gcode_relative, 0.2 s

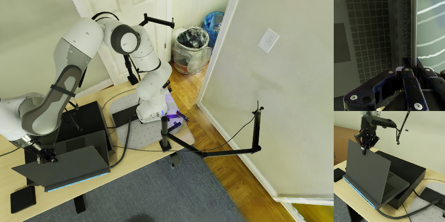R 572 204 233, 3 30 -95, 20 93 30, 7. Camera 169 540 1018, -18 -40 -90, -91 41 0

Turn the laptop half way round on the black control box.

G91 G1 X20.0 Y-10.8 Z2.9 A0.2 B-0.2 C-8.2 S0.0
